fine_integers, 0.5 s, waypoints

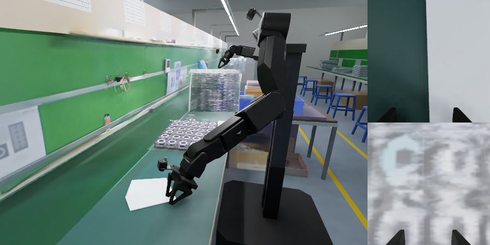R 307 -595 360, 57 13 -81, 21 -98 0, 34. L 311 676 19, 47 33 -82, 56 -83 -2, 40. Camera 113 1248 472, 25 -92 -31, -97 -26 0
30714,-59539,36045,-29094,-3074,-9381,3398,31125,67647,1868,-27108,-8171,-8397,3992

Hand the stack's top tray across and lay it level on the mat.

30722,-59532,36050,-29084,-3081,-9358,3434,31379,67735,1533,-27089,-8166,-8495,4036
